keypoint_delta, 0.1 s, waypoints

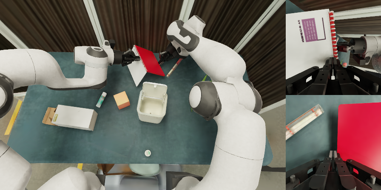R 112 828 579, -51 85 -17, -80 -53 -27, 1. L -37 722 531, 84 47 29, 45 -88 15, 2. Camera 863, 0 92 39, 100 0 0

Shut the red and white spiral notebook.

R497499500498499498505503501 L499501501499504499503496501
